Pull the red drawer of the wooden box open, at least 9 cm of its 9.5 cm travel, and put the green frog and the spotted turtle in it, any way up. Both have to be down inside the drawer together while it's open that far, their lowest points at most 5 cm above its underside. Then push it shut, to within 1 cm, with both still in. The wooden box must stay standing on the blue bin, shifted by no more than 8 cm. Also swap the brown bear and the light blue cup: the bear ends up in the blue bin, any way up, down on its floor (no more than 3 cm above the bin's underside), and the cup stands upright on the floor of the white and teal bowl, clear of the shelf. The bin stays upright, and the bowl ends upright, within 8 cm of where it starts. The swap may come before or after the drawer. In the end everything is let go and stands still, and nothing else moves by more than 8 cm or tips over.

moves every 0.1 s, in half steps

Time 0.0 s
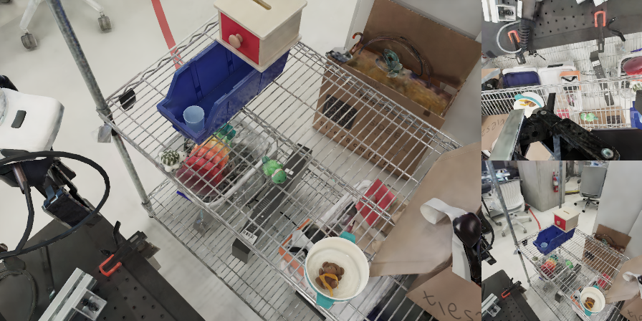C561 R447648315528596500442517580089e377558211

R513510532
R526522566
R546536611504498499500
R563546646507496497500
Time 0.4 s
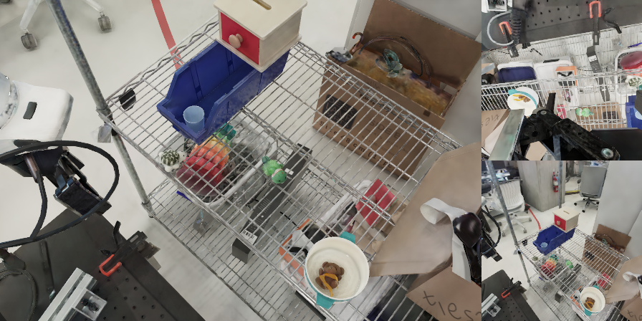C561 R450650323530595503441516579089e381554218

R571554664509494498500
R571558674510494500500
R568556678514492501500
R563554679516492500500
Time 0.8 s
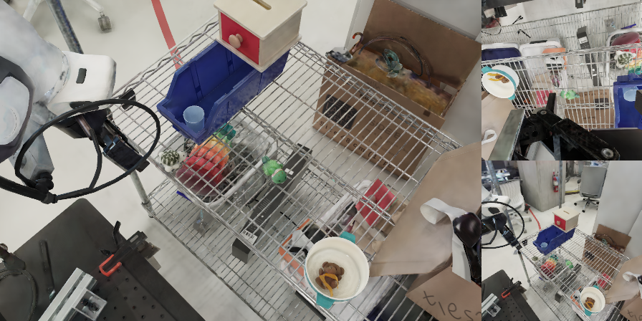C561 R460658345533594510438514577089e396546239

R561550680518490500500
R559548680521490499500
R556548683522490501500
R558548684522492501500
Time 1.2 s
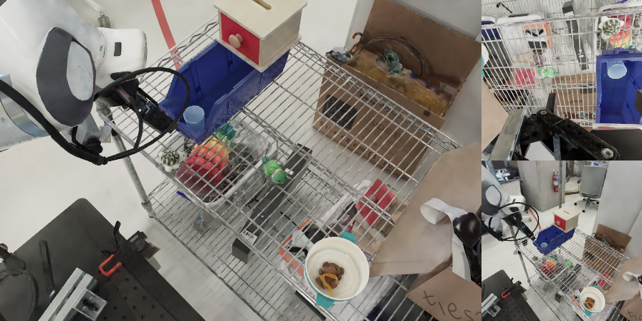C561 R468664367536591520433510574089e418547257

R558548686522492501500
R562550687522492501500
R564552687521492499500
R564554685519492498500
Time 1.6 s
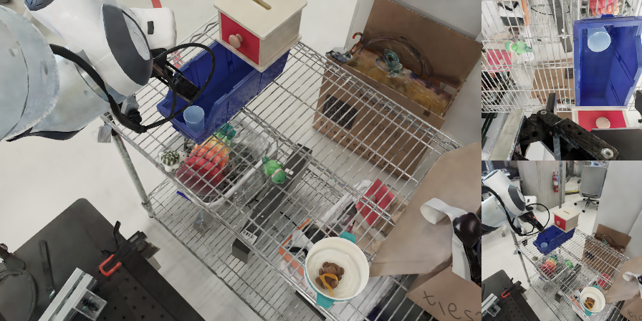C561 R475670388536589530430504571089e438554269

R560552674515494497500
R561550662513496497500
R558542632511498496500
R553536607507500496500
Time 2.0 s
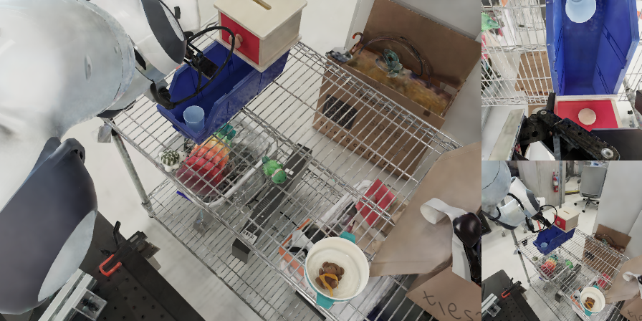C561 R483678410534586537427499569089e450568283

R543522572505500495500
R533508545503502495500
R523498526501500494500
R519492517499500494500
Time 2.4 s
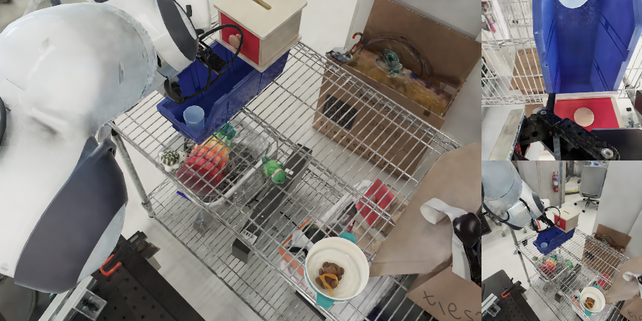C561 R486681416534586539428497569089e453574288

R516490512499500494500
R514490509499500494500
R511494507499500494500
R507498504
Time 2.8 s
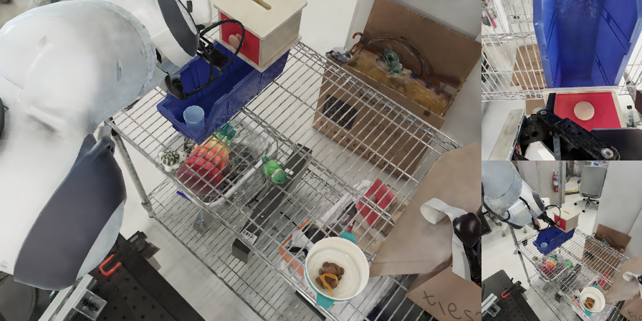C561 R487680417536585539427499569089e453575288

R504502501
hold
hold
hold
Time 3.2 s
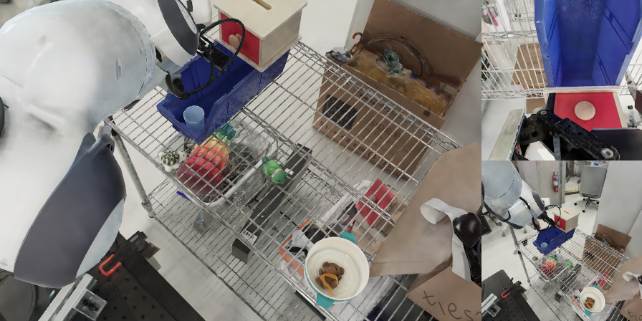C561 R488680417537585539427500569089e453575289

hold
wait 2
R519516517500502500463
R539534534500502500463
R556540550500502502466
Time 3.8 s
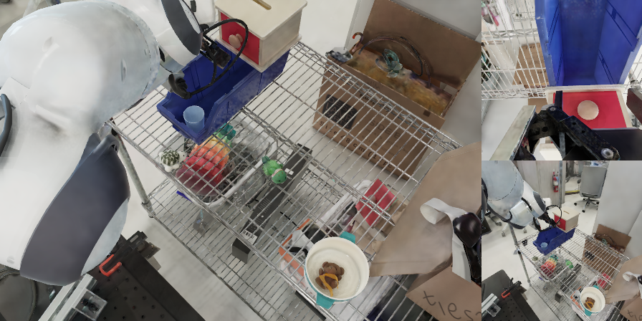C561 R490682419537585538429500570070e454577290

R563542564500500502477
R555530562500496502487
R544518557
R527508543
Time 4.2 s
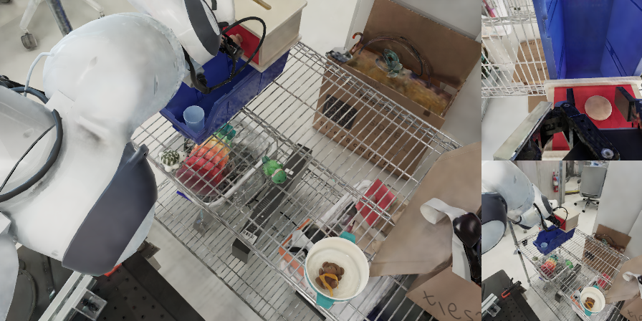C561 R499686426538584538429500570052e457586295

R512502529
R502500519
R498500510
R497500505
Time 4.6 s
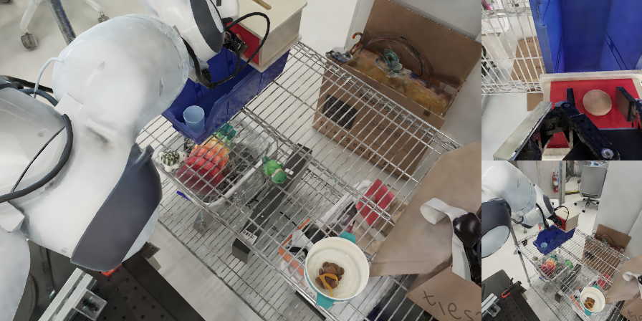C561 R500686428538584539429500570052e457589296

R495500503
R496500501
R496500501
R496500501498498501460
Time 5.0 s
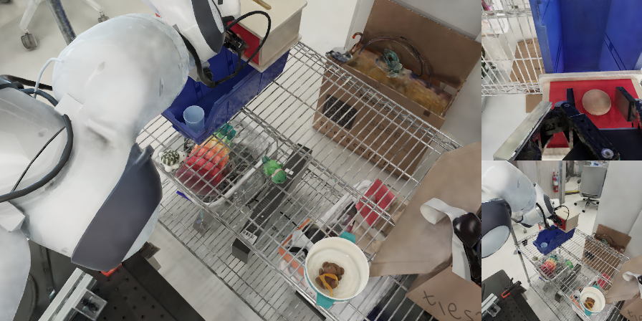C561 R500686429537585538428500569052e457589296

R498502501500500502460
R498502501500500500460
R498502500500500500462
R500502500500500500468
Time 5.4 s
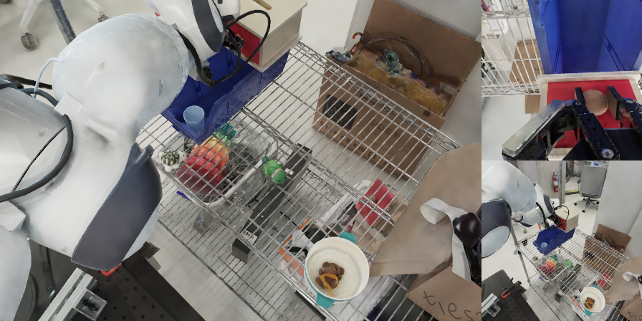C561 R500686429536585538428500569032e457589297

R500502500500500500468
R500502500500500500468
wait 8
R480500479
R462500458
R441502437
R424502419
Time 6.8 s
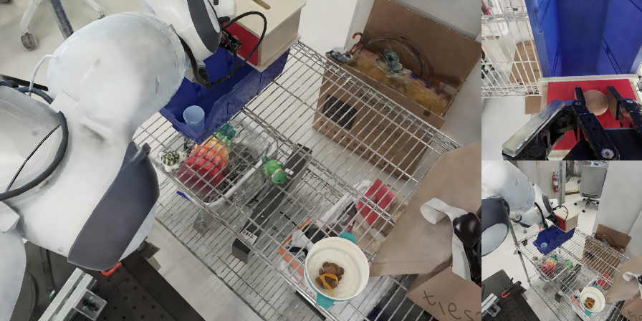C561 R497686427536585538428500569032e456587296

R417500405
R419500397
R428500401
R437500408
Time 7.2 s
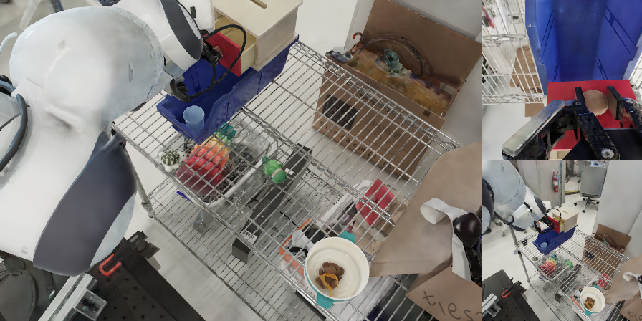C561 R488686420536585538427500569032e454579292

R454498426
R468498441
R482498455
R490498463
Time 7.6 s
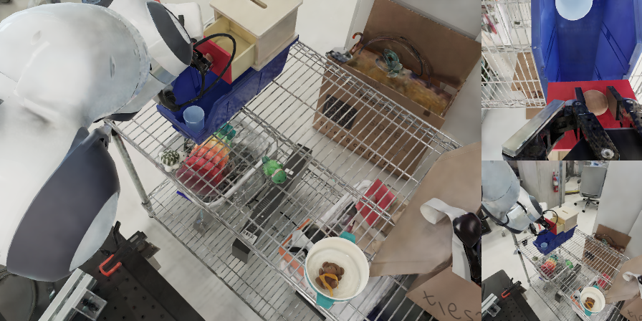C561 R483686415536585538427500569032e451575290

R493498468
R495498470
R496498472500502498534
R497496477500504500534
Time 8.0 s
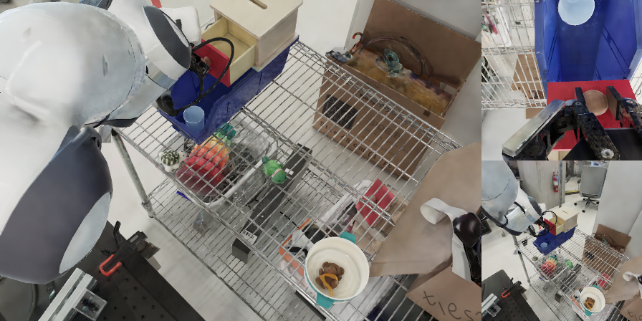C561 R482687412536585538427500569036e450573289

R500496484500504500534
R499494496500500500525
R497494505502498500515
R498496510502498500506
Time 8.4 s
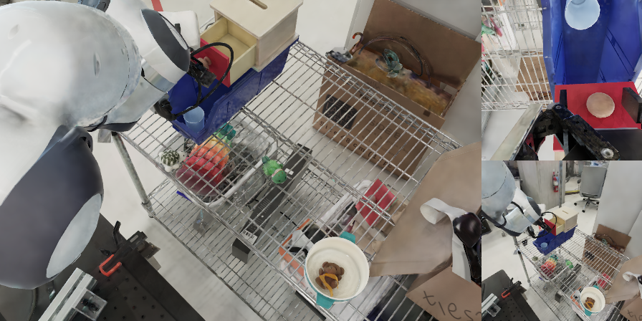C561 R482686410537585538428500570066e449571288

R498500510
R500502508
R500502508
R501502506
R501502506
R501502506
R501502506
R501502506
R501502506
R501502506
R501504506
R499504504
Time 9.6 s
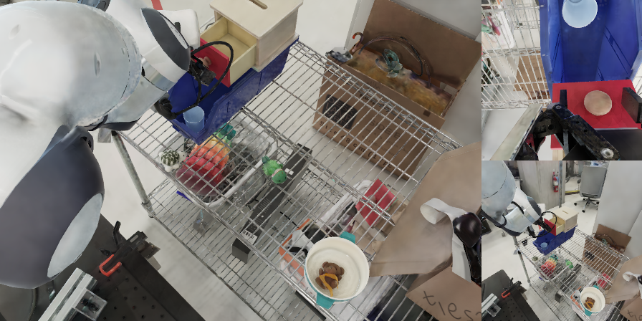C561 R482686411536585538428499570066e449572288

hold
hold
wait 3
R482484479
R464470459
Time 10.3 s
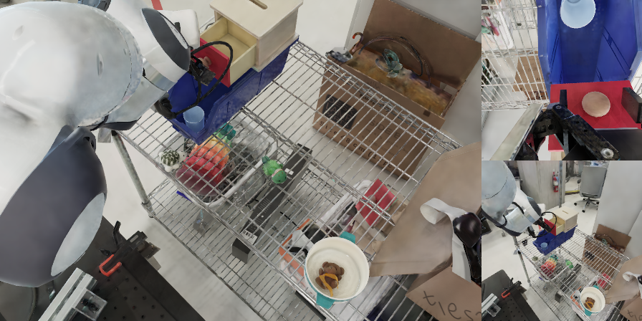C561 R481686411536585539428499569066e449572288

R470470434500510508500
R482474410502520519500
R514488384504540536500
R540504370503554548500
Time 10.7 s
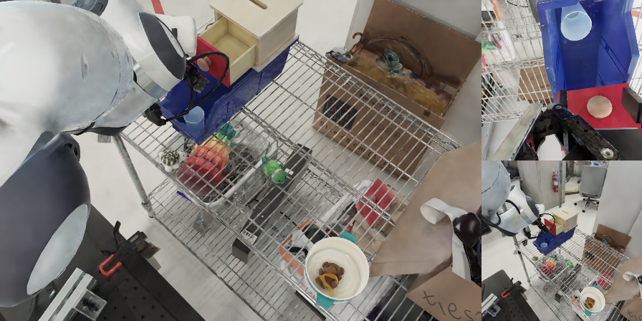C561 R480684403531588537436491576066e449568283

R559518370502562554500
R565526378502564556500
R568530393500564553500
R567532405498564553500
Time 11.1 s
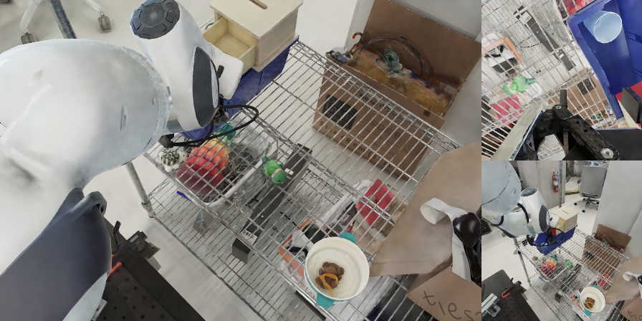C561 R491687389519593530464478591066e455566275

R568540417494564552500
R568546427490564553500
R573550441488562553500
R579552452486562552500
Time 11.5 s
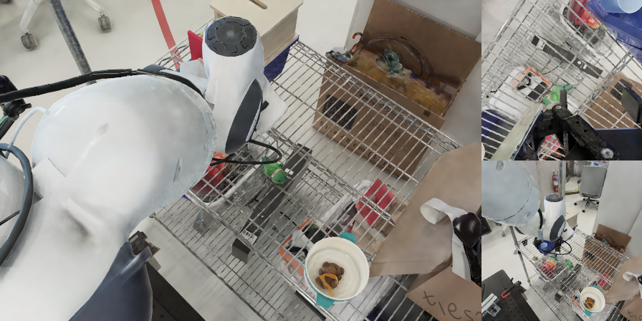C561 R506694376504597522505478597066e463570270

R584558464484564550500
R587564471482566549500
R582574482481562545500
R574580490482558541500
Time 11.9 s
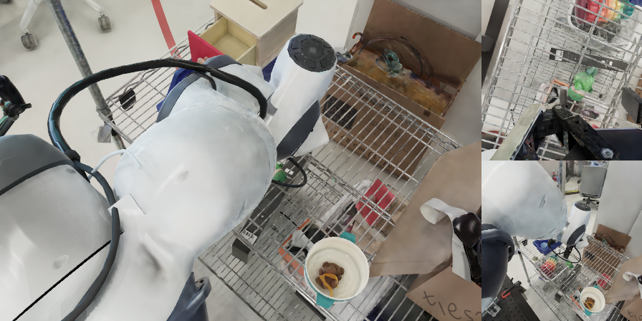C561 R518701370490598516533488593066e471578270

R551580503487544532500
R530580513488534524500
R506556518493520515500
R492534519494512509500
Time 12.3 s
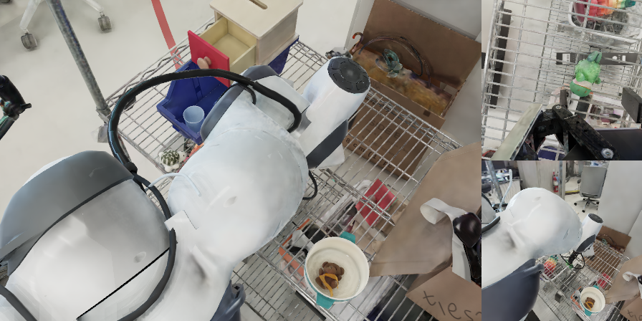C561 R525714369481597514550497587066e478591274

R487510511496508507500
R490496506495506505500
R494492499495506505500
R495494497495506505500
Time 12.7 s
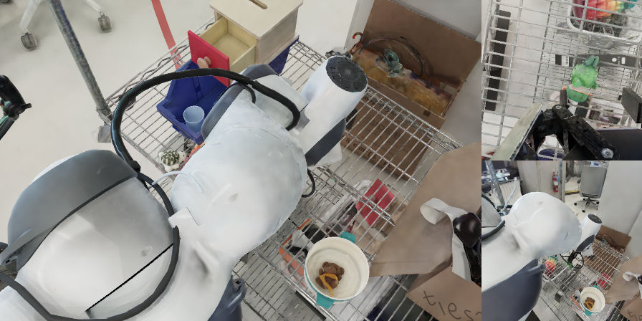C561 R525715371481597514550497587066e478593275

R493496494495506505500
R491498494495506505500
R493498496497506503500
R495496497
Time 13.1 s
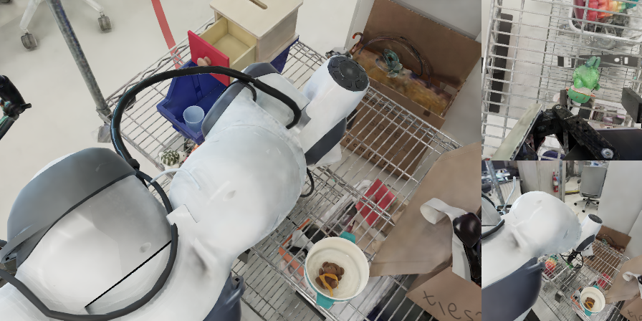C561 R524715371480597513552499585066e478593276

R497496497
R499494496
R499494496
R499494496
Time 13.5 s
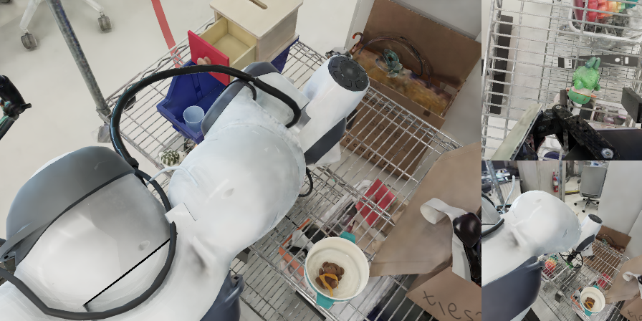C561 R524715371479597513553500585066e478593276

R499496496
R497498495
R497500497
R497502497
R495502497
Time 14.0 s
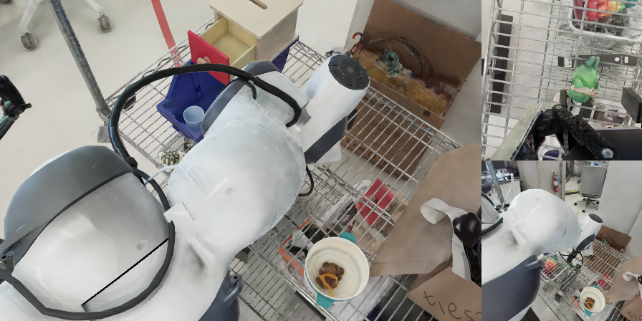C561 R524714371480597513553500585066e478593276

R489534502
R484564509
R482578514
R485584521
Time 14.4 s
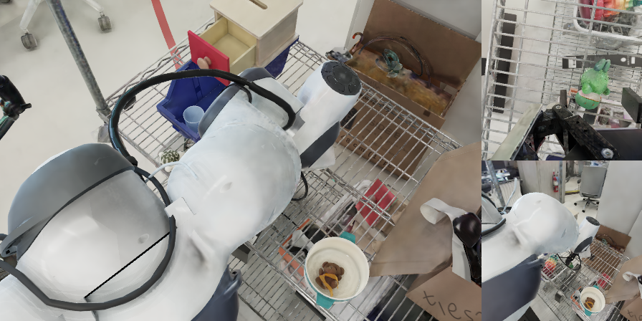C561 R522720370479597511552502585066e478595277

R492576525
R499566522
R505546522
R511530523
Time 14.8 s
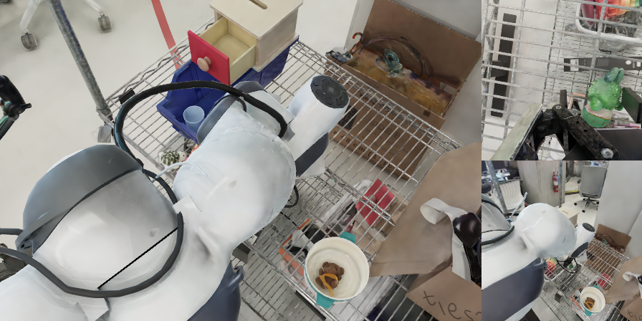C561 R519728370478597510552502585066e478598279

R513520522
R515514522
R515514522
R515514522
R513514522504500499460
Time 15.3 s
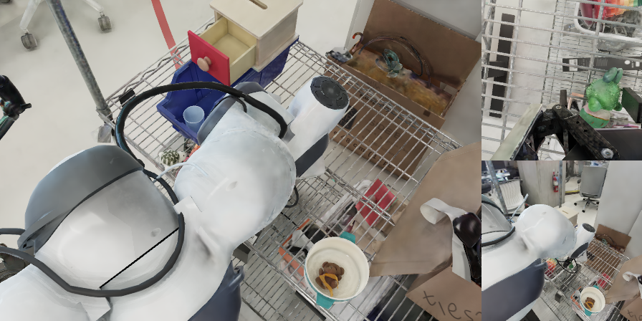C561 R519728370479597511552502585066e478599280

R512514519504500499460
R509512514502500499460
R506508510502500499460
R503504505500498500460
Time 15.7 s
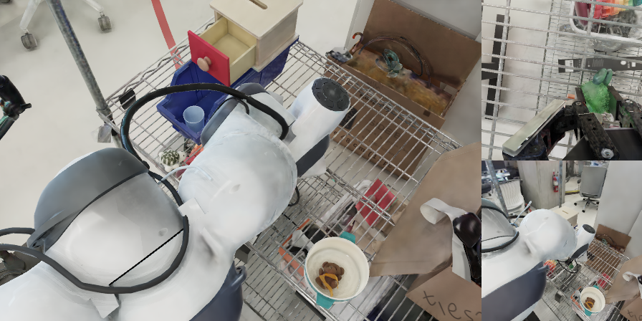C561 R521730373479597513553500585032e479602281

R500498500500498500468
R499496498500498500471
R497496495500498500471
R497496495500498500471
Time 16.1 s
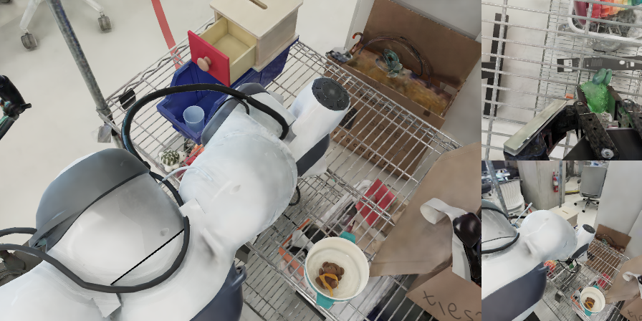C561 R521730373480597513553500585029e479602281

R497496495
R497496495
R497496495
R497498495
R497498493
R497498493
R495498495
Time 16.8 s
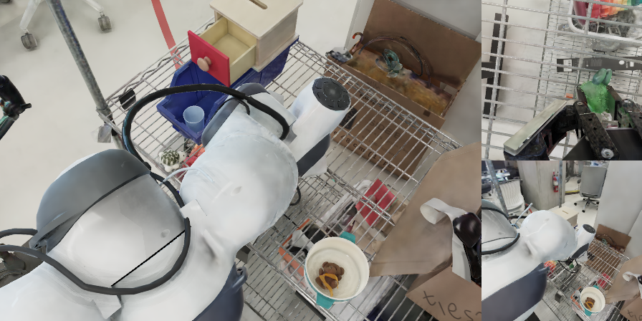C561 R521730373480597513553500585029e479602280

R495498495
R497498497
R497498497
R499498498
R499496498
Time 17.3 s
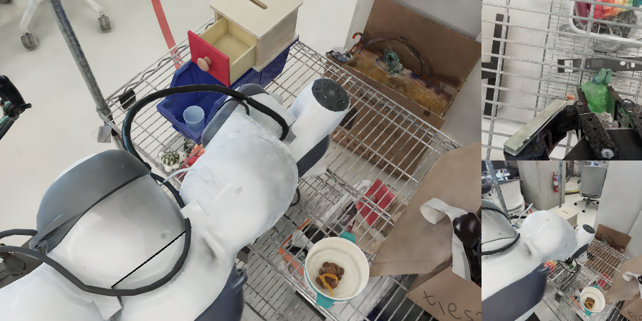C561 R521730373479597513552500585029e479602280

hold
hold
hold
hold
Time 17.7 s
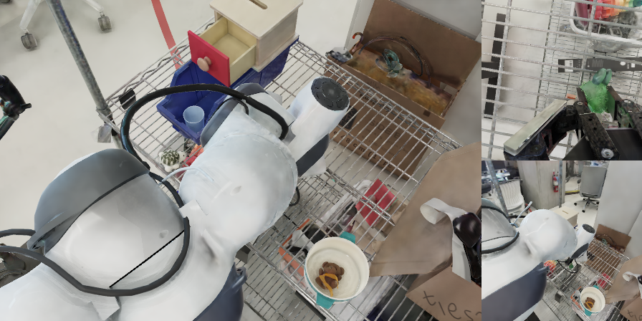C561 R520730373479597513552500585029e479602280

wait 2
R503464503
R503424505500498498490
R502380525504484493490
R498346543507472487490
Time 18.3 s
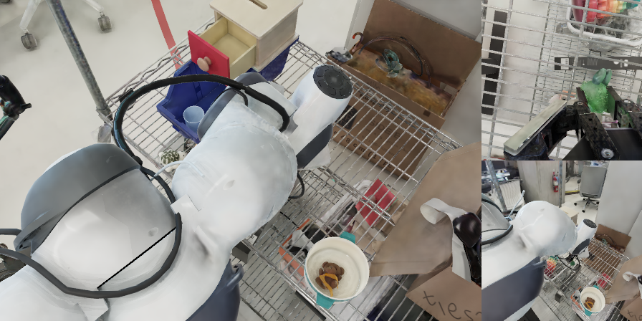C561 R522720375482597514549497587029e477597279

R491338557508460481490
R486346562509456478490
R479362565508450475490
R474374568506448473490
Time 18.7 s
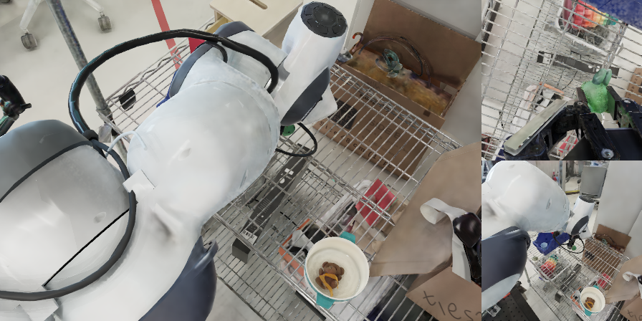C561 R522699384489598517531487594029e472587279

R467384570505446470490
R466388574505446468490
R462392577503444468490
R459396581503444468490
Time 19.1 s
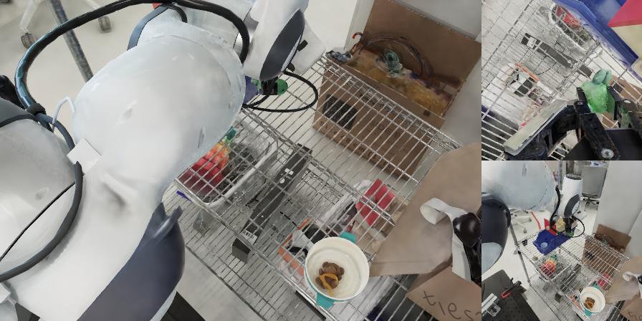C561 R515679397501598520497480598029e465579281

R452402583502444466490
R449406587500442465490
R440414589498442465490
R436422592496442464490
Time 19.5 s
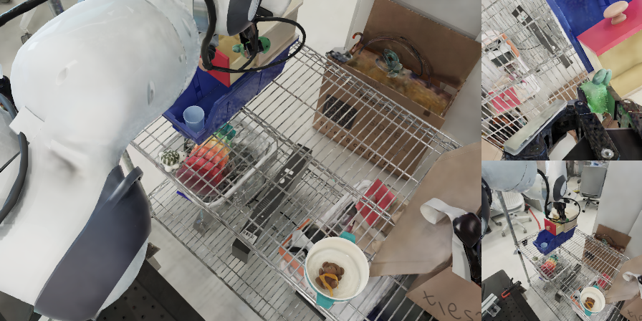C561 R506665409512597523464483592029e458575284

R432440589496446464490
R431454585496448466490
R443484567496460472490
R459504554495468478490
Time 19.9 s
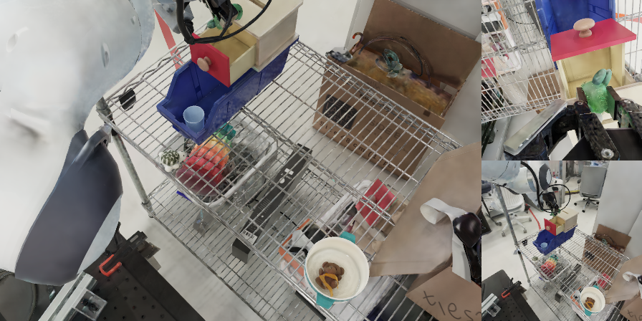C561 R493659420521594525440492580028e452574288

R486516534497482487490
R507520522499492494490
R516518518
R516514518
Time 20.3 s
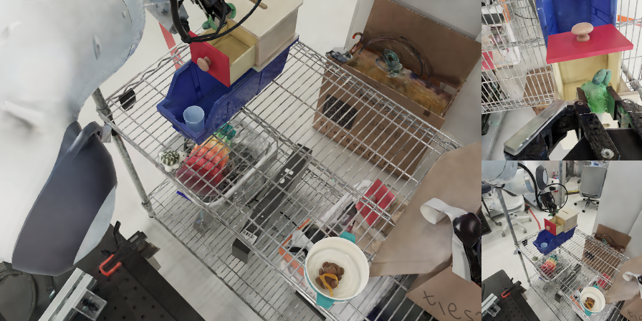C561 R491661420523594524436496577028e451575290

R512508521
R509506523
R507504524
R507504524
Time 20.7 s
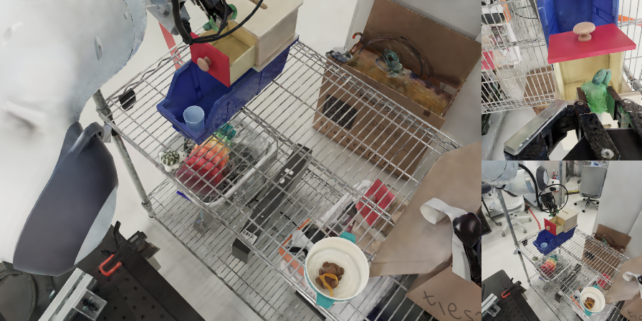C561 R492661420523594524436496577028e451575290

R507504522
R506504518
R505502513
R502500509
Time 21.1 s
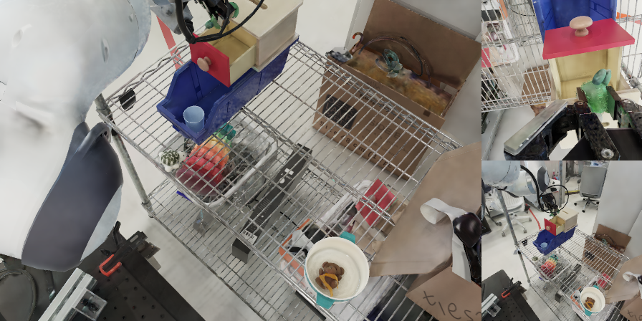C561 R493662423523594526436495576028e451577291

R501498504
hold
R499498496
R499498494
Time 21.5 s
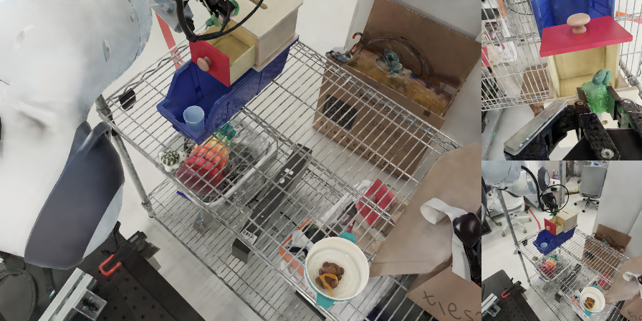C561 R493662424523594526436495576028e451578292

R499500494
R499500494
R499500494
R499500494
R499500494
R499500496
R499530498500506502490
R500560502499512506490
R499582506499514506490
R495594513501514506490
R495592521503508505490
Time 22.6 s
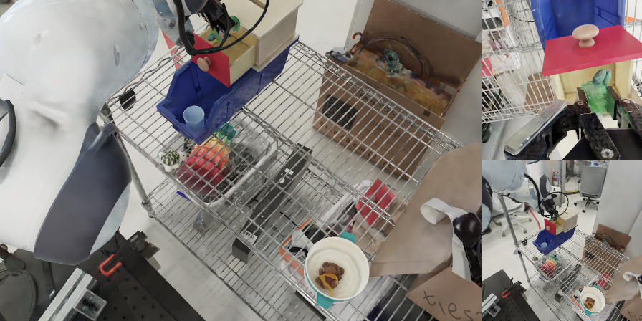C561 R493672422522595523438496579028e452581294

R496586526503504503490
R506570534500492500490
R515558542499484498490
R521534550497474495490
